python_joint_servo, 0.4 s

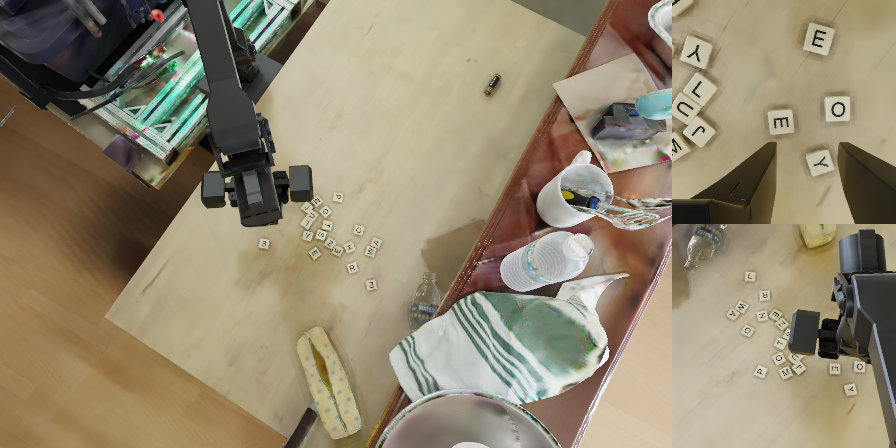R joints -45 98 75 -60 2 10, 233 -241 93, 7 -11 -99, -82 -57 1, 27. Camera 470 -387 905, -12 21 -97, 86 51 1
arm.servo_j([-0.781, 1.709, 1.312, -1.047, 0.037, 0.177])
arm.gripper.move(0.027)

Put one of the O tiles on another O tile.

arm.servo_j([-0.881, 1.886, 1.338, -1.040, 0.008, 0.081])
arm.gripper.move(0.028)
